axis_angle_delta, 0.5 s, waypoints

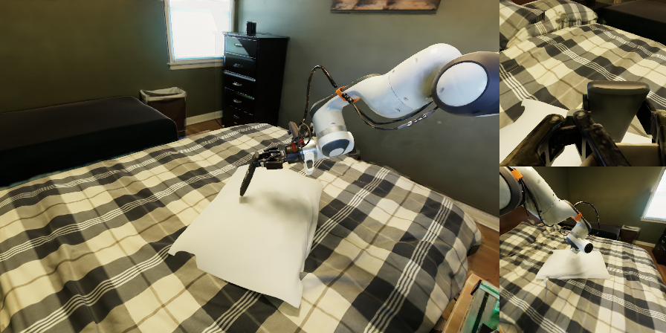R 774 15 310, 60 75 -27, 78 -63 0, 49. Camera 195 559 758, 64 -57 -51, -64 -77 6

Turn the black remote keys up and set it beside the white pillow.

position: -1.7 -1.9 -5.6; rotation: -0.57 -0.33 -0.75 0.3; gripper: 0.9
